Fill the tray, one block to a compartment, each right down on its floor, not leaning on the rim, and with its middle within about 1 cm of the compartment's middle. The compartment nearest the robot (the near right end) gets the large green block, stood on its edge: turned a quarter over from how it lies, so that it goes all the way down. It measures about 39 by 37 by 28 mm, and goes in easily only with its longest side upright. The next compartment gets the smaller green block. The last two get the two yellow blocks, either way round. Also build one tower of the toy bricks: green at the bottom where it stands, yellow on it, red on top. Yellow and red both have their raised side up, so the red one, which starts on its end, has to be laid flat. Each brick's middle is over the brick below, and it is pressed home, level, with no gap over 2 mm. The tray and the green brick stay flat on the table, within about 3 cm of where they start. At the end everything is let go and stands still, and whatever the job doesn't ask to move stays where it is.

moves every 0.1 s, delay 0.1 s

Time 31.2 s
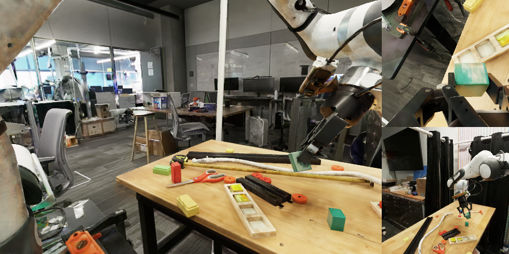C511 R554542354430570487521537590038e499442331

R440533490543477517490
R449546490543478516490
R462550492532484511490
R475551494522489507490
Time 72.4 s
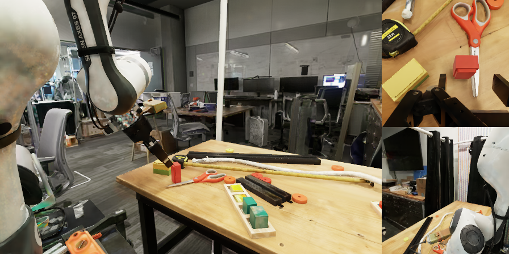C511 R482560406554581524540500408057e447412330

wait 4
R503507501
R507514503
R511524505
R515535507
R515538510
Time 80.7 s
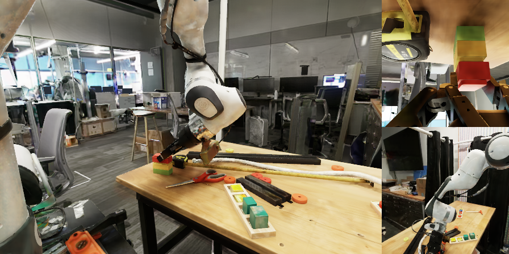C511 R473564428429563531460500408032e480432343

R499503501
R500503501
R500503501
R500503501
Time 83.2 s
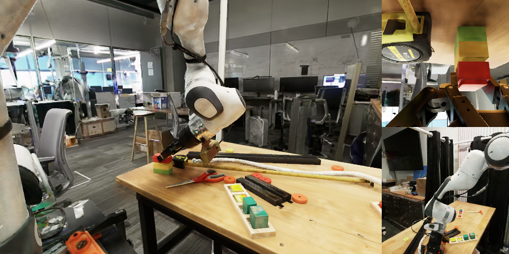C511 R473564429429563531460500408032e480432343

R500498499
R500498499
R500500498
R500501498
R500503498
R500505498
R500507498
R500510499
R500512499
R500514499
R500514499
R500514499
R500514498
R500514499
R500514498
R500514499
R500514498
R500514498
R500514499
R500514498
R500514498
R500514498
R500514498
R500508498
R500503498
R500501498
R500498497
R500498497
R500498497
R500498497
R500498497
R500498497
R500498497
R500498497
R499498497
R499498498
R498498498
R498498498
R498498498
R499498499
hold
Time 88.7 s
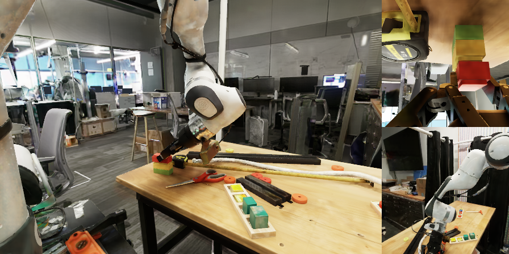C511 R473564428429563531460499408032e480431343

R502513503
R502513503
R502513503
R502513503
R502513503
R502513503
R502513503
R502513503
R502513503
R502513503
R502513503
R502513503
R502513503
R501508502
R501502500
R501497500
R501492500
R501491500
R501489500
R501489500
R500489500
R500489500
R500490500
R500490500
R500490500
R499491500
R499493499
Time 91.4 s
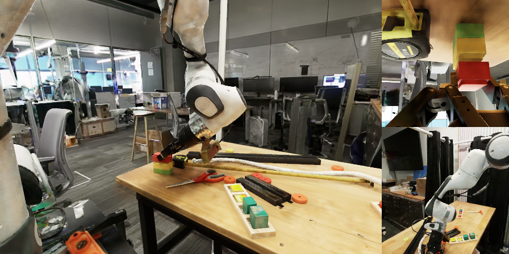C511 R473562429429563531460500408032e480431342

R498497498
R498500497
R499501498
hold
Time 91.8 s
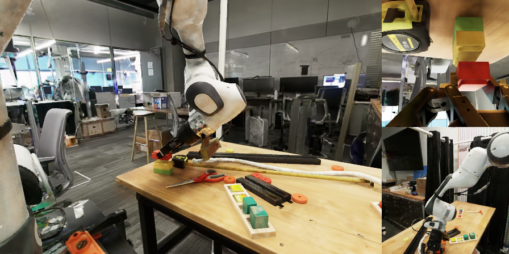C511 R473561428429563531460500408032e479430342

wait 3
R502505502500501500490
R502508504
R503512504
R502515504
R503514505
R503513505
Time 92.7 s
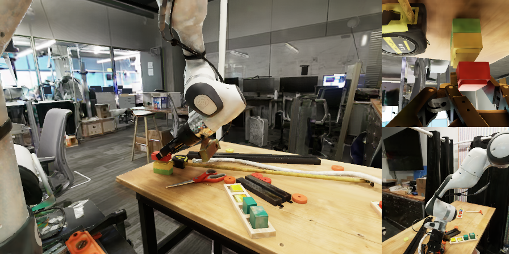C511 R472562428428563531460499408032e479430342

R504511506
R505509507
R505509507
R506508507
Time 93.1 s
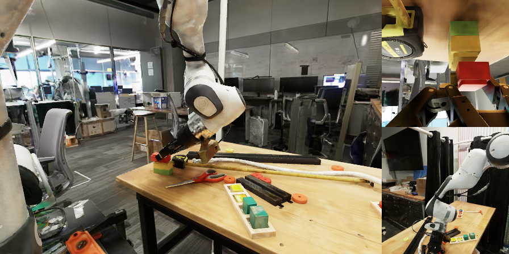C511 R472563427428563530460498408032e480431342

R504508507
R503506506
R501504504
R500503502
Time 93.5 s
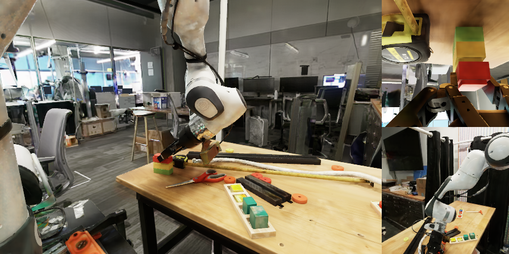C511 R473564429429563531459499409032e480432343

R499503501
R499503500
R499502500
R499502500
R499502500
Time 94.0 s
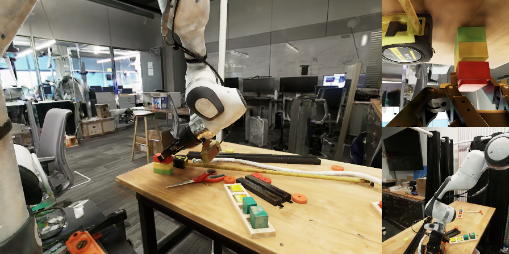C511 R473564429429563531459499409032e480432343

R499502500
R499502500
R499502499
R499502499
R499502499
R499504499
R499506500
R500508500
R500510500
R500512500
R500514500
R501514500
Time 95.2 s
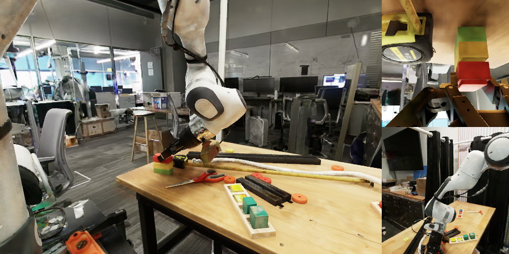C511 R473565429428562532459500409032e481432343

R501511500
R500500500500500500490
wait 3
R500502500
R500504500499500499490
R500506500
R500508500
R500508500
R500508500
R500508500
R500508500
R500508500
R500508500
R500508500
R500508500
R500508500
R500508500
R500508500
R500508500
R500508500
R500504500499500499522
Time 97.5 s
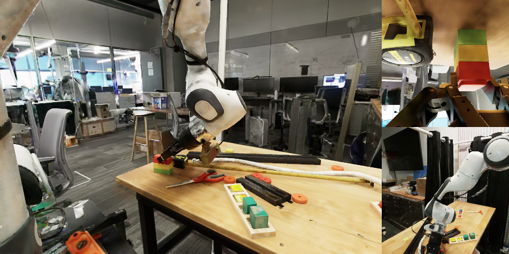C511 R473565430428562532459500409032e481433344

R500500500499500499522
R500500500499500499522
R500497500500500499516
R502486500500500499507
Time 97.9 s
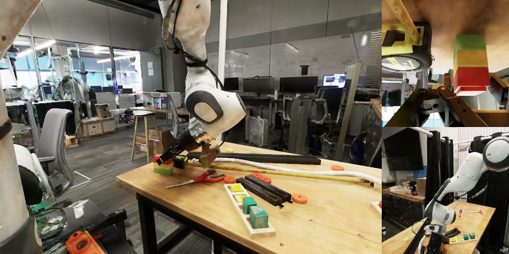C511 R473567429429562532459499409054e481434344

R504476500
R507453498
R509431495
R509412493
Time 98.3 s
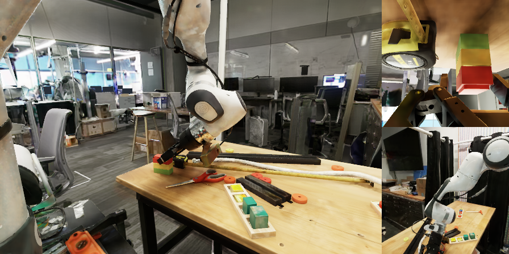C511 R474564430429563533459501409054e481432343

R507402488
R504416484497499500500
R500435480496499500500
R496460479495499500500
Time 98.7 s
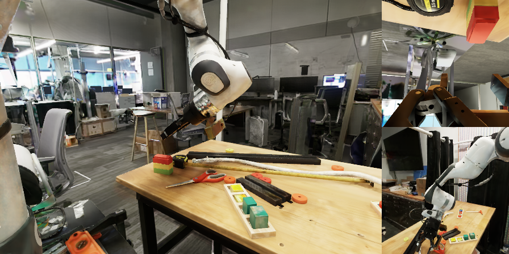C511 R478542433429562535459504409054e475424336

R495478479495500501500
R494487481495500501500
R495489482495500501500
R496488484495500501500
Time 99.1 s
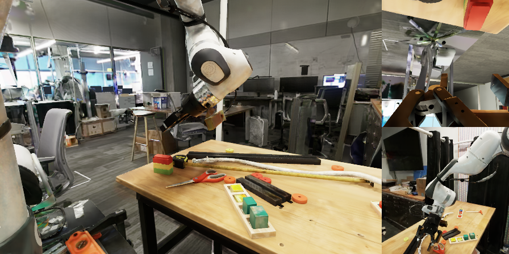C511 R477537432430562534459504409054e472421333

R497487485496500501500
R498487487497500500500
R499489490
R499493494
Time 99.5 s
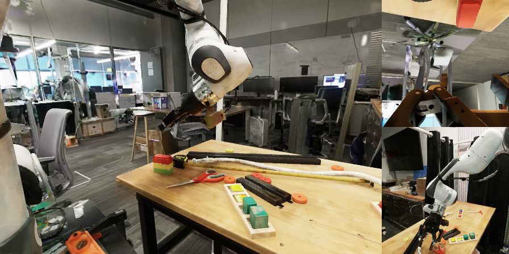C511 R477535429429563532459501409054e470419332

R498498497
hold
R500503501
R501503503
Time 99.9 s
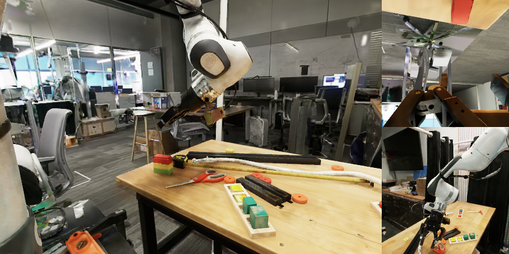C511 R476534427429563532459500409054e469418330

R501503504
R501502504
R501502504
R501502504
R501502504
R501502504
R502501504
R501501503
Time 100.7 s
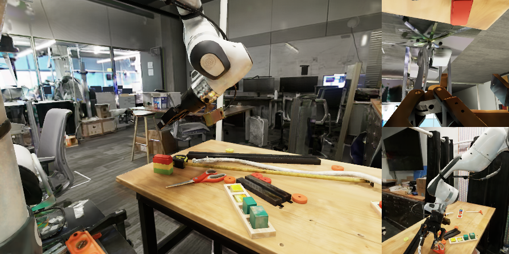C511 R476534427429563532459500409054e469418330

R501500502
hold
hold
hold
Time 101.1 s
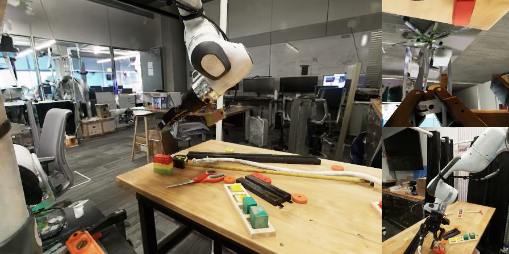C511 R477534428429563532459500409054e470418331

hold
hold
hold
hold
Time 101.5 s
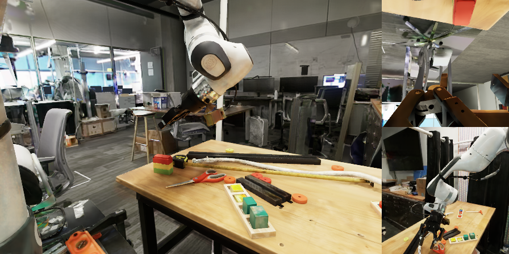C511 R477534428429563532459500409054e470418331

hold
hold
hold
hold
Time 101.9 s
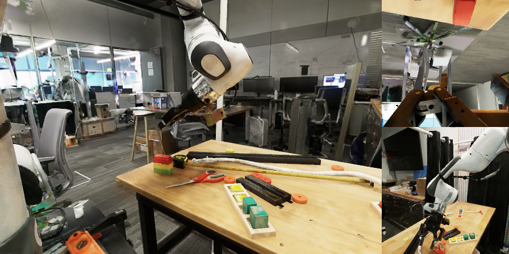C511 R477534428429563532459500409054e470418331

hold
hold
hold
hold
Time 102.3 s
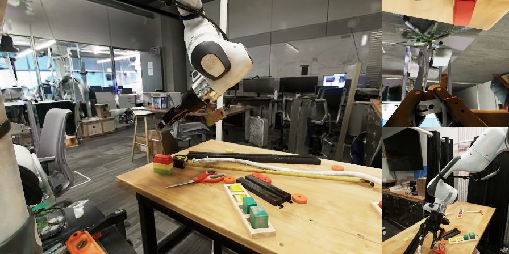C511 R477534428429563532459500409054e470418331

done
